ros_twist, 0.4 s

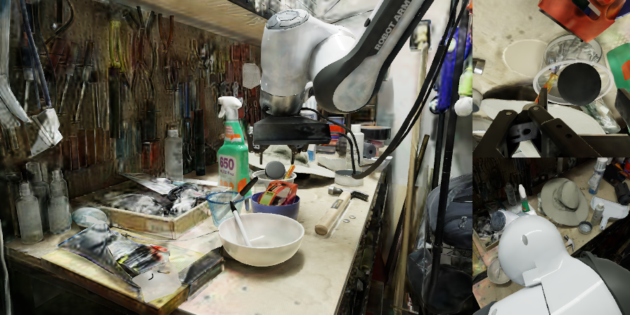R 577 -236 112, 24 -52 -82, 91 42 0, 71. Camera 306 488 266, 46 -87 -19, -89 -46 -2

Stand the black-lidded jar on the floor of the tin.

twist: {linear: {x: 0.011, y: -0.020, z: -0.029}, angular: {x: 0.00, y: 0.01, z: 0.02}}
gripper: {position: 0.070}
